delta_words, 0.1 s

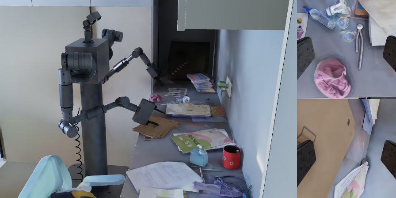R 70 800 1836, 83 48 29, 45 -88 16, 77. L 104 697 2271, 59 81 -8, -13 0 -99, 78. Camera 860, 0 34 94, 100 0 0

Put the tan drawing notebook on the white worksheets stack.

R left 4 down 2 near 1 tipleft 1 open 1 L right 2 up 1
